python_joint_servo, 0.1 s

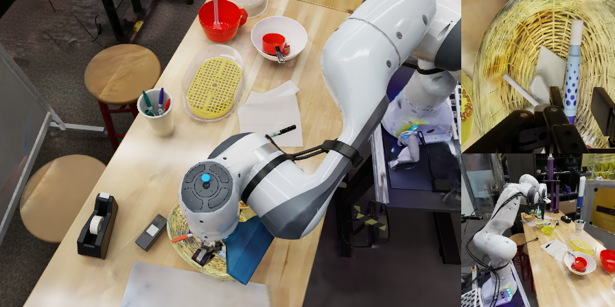R joints 29 38 17 -73 -11 109 76, 550 475 104, -2 -2 -100, 51 86 -3, 30. Camera 521 647 872, 2 -45 -89, -100 -7 1
arm.servo_j([0.510, 0.663, 0.290, -1.280, -0.189, 1.907, 1.323])
arm.gripper.move(0.030)

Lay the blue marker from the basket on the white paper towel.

arm.servo_j([0.509, 0.699, 0.282, -1.312, -0.193, 1.998, 1.330])
